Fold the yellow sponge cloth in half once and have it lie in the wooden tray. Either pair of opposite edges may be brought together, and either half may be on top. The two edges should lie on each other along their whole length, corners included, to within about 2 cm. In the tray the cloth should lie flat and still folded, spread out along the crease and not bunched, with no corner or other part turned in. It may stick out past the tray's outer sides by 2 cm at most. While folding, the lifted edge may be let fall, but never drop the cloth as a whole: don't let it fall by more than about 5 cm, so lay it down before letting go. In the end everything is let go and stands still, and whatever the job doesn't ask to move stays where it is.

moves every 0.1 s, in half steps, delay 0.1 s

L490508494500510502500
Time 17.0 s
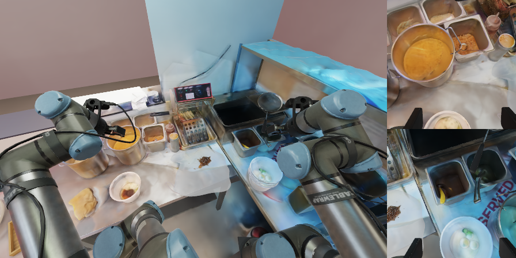C545 R592625364503587550600500494087 L409629370504588547600499494088

L482514489498520506500
L459532476495542512500
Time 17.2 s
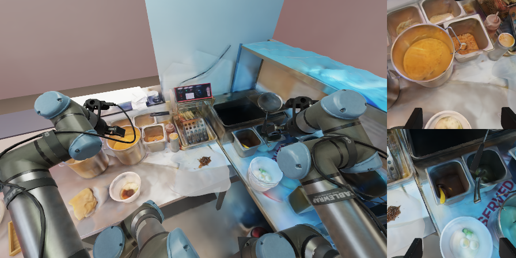C545 R592625364503587550600500494087 L408630370505588547600499491088

L445544467493558516500
L430556459493572518500
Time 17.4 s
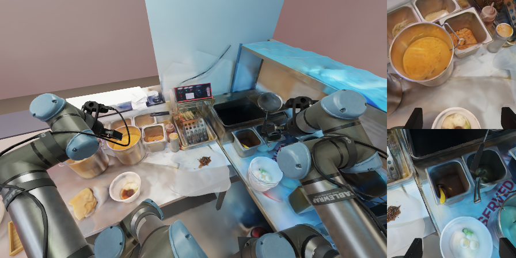C545 R592625364503587550600500494087 L404633368507589544597503478088

L428558457493576518500
L426560456493578520500
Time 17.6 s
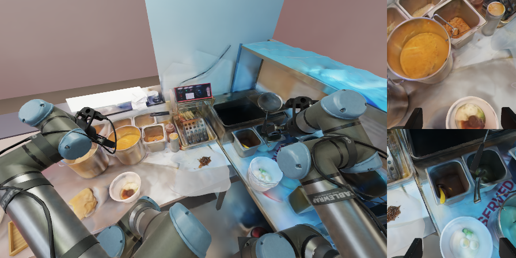C545 R592625364503587550600500494087 L397639363513591539587509451088

L424560454493578520500
L426560454491578520500
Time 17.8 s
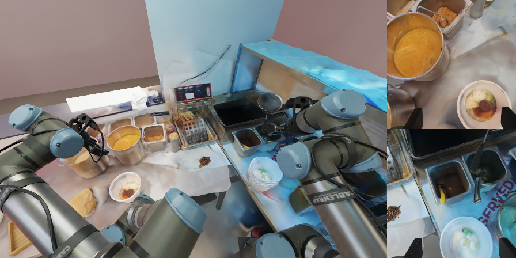C545 R592625364503587550600500494087 L390644359516593533571513431088

L424560454491578520500
L424562454491580520500
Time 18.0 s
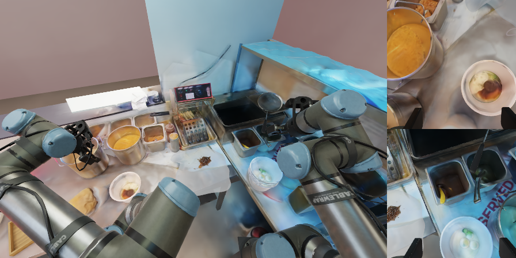C545 R592625364503587550600500494087 L385648356517594528557514419088

L422562454493578522500
L424560454493578520500
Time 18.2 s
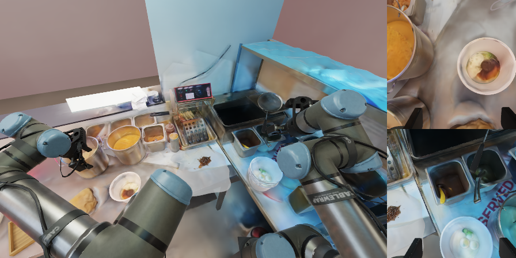C545 R592625364503587550600500494087 L378654352517596522534515407088

L424560454493578520500
L424560454491578520500
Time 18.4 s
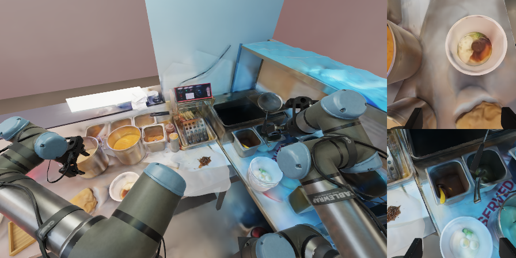C545 R592625364503587550600500494087 L371659348515598515509514401088

L424560454491578522500
L428558457491578522500
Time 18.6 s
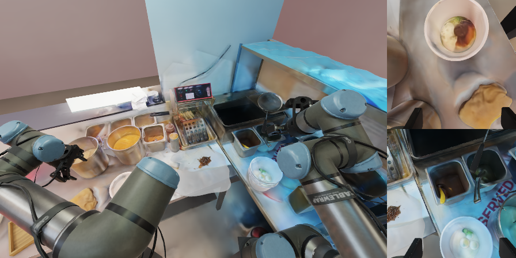C545 R592625364503587550600500494087 L362666343511599508478510403088

L430560459493580520500
L432566459493568516500
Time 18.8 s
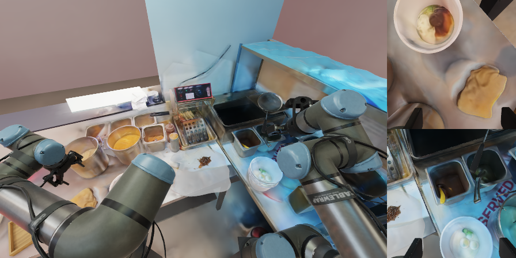C545 R592625364503587550600500494087 L356671339506600503454506411088

L432572459493558514500
L436592461496532508500
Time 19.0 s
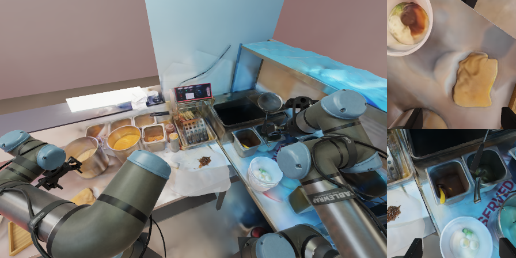C545 R592625364503587550600500494087 L351675336503600501441503419088

L438610463498516504500
L453598472
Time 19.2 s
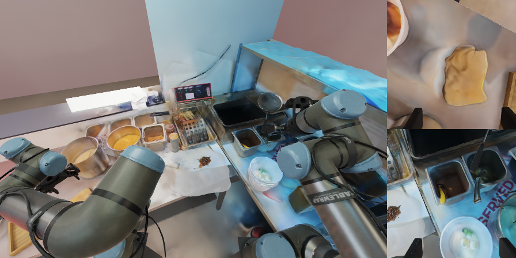C545 R592625364503587550600500494087 L344686332500600500433500426088

L467572480
L486532491
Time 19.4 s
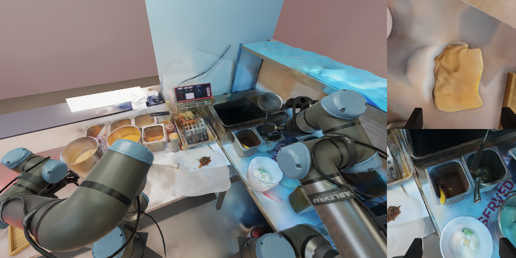C545 R592625364503587550600500494087 L341692330500600500433500426088

L494516496
hold
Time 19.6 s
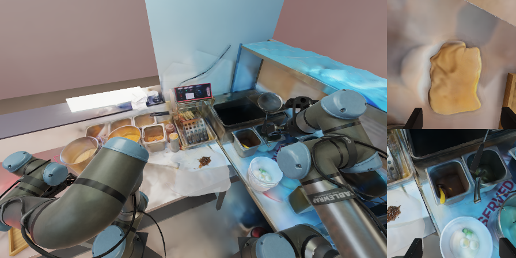C545 R592625364503587550600500494087 L340695329500600500433500426088

hold
L504520502
L506540506
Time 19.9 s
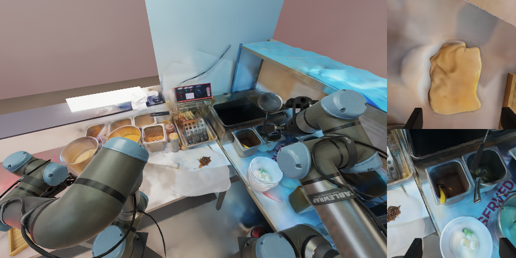C545 R592625364503587550600500494087 L340696330500600500433500426088

L515586517498498502500
L519616525496498504500
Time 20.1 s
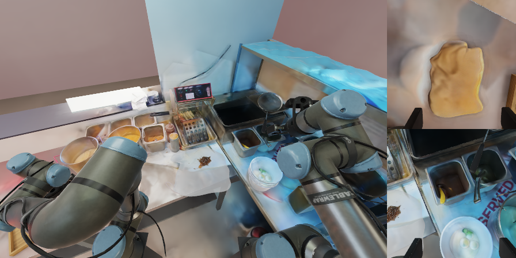C545 R592625364503587550600500494087 L341700330500600500433500426088

L525632527494500506500
L521624525496500504500
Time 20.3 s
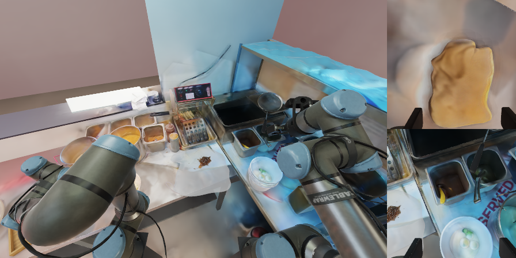C545 R592625364503587550600500494087 L342711333498600498433497426088

L515594517
L508570510
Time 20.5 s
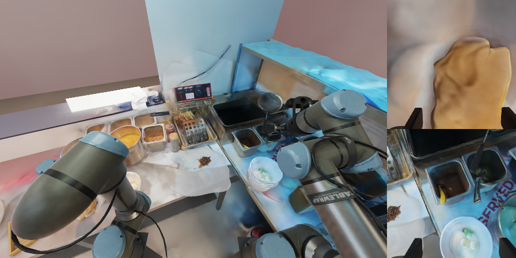C545 R592625364503587550600500494087 L344721335497600497433496426088

L502548502
L502546500
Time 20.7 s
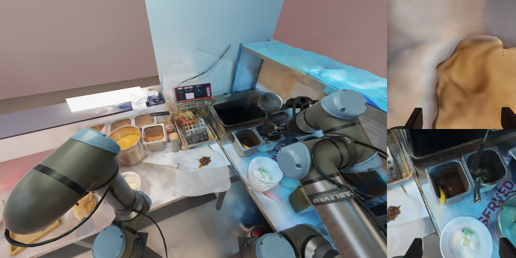C545 R592625364503587550600500494087 L345727336497600497433496426088

L502528500
L502512500
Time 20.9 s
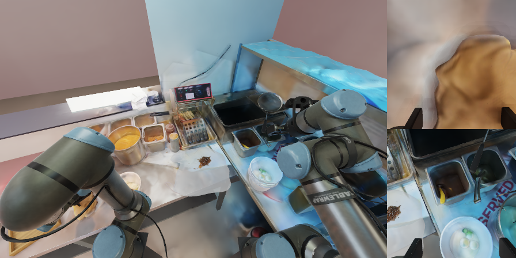C545 R592625364503587550600500494087 L345732336497600497433496426088

hold
hold
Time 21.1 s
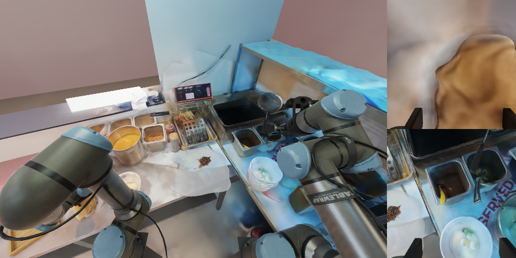C545 R592625364503587550600500494087 L345732336497600497433496426088

L500502500
L500504500
L500506500
L500506498
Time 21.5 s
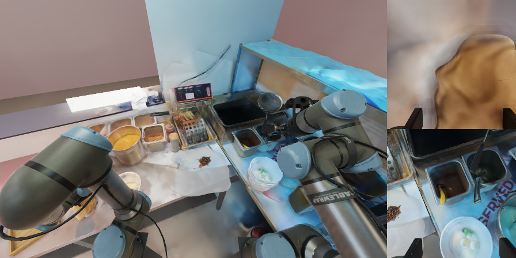C545 R592625364503587550600500494087 L345732336497600497433496426088

L500506498
L500506498
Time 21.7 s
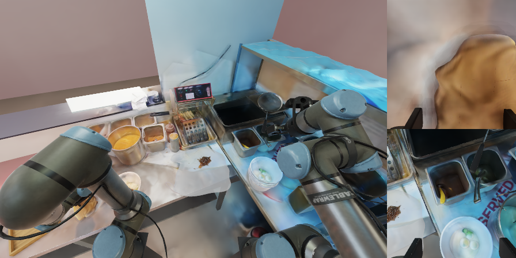C545 R592625364503587550600500494087 L345732336497600497433496426088

L500506500
L500506500
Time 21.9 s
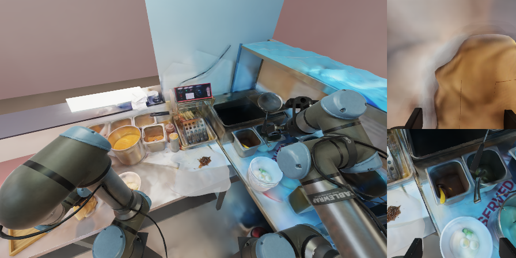C545 R592625364503587550600500494087 L345733336497600497433496426088

L500506500
L500506500
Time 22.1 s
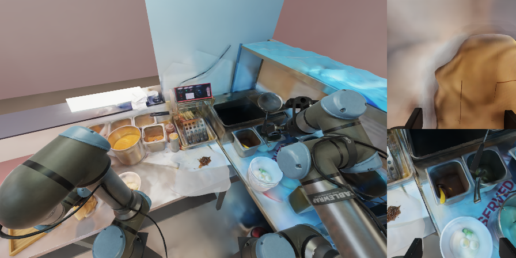C545 R592625364503587550600500494087 L345733336497600497433496426088

L500500500
L500500500
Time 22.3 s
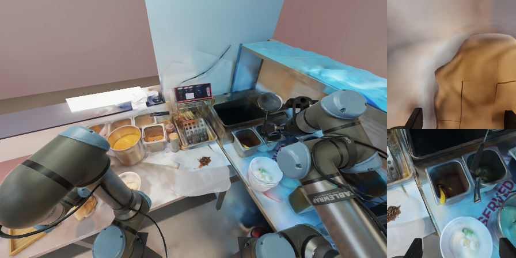C545 R592625364503587550600500494087 L344734336497600497433496426088

L500498500
hold
